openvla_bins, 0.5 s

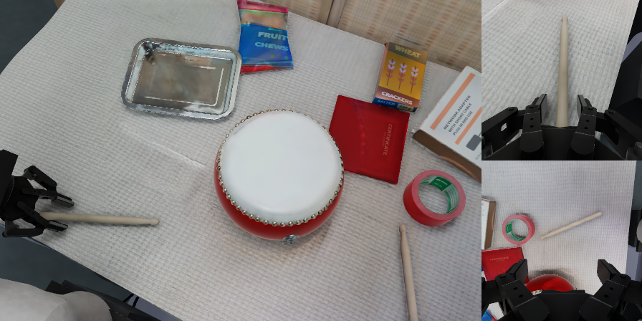R 308 85 477, 0 39 92, -43 83 -35, 85. L -347 103 787, 64 40 66, -6 88 -47, 40. Camera 783, 0 -41 -91

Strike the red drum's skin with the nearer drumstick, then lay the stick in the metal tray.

128 128 128 128 128 128 255 128 127 128 129 128 128 0
